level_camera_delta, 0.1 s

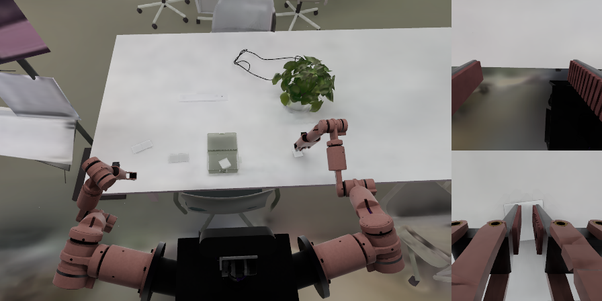R 392 1206 700, -2 97 24, 99 0 10, 12. L -442 1095 477, -3 96 26, 100 2 7, 81. Camera 1236, 1 87 50, 100 -1 0

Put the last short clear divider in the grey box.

R499505500500500500499 L500500500
